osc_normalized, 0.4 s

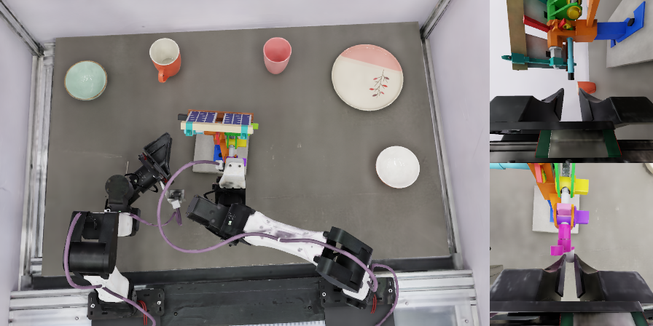R 269 8 111, 75 -10 -65, -10 -99 4, 16. L 403 171 143, 64 -77 -2, -1 1 -100, 32. Camera -14 -11 1441, 26 -1 -97, -5 -100 0

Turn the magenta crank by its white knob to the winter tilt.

[-0.007, -0.049, 0.083, 0.000, -0.005, 0.002, 0.67, 0.000, 0.000, 0.000, 0.000, 0.000, 0.000, 0.25]
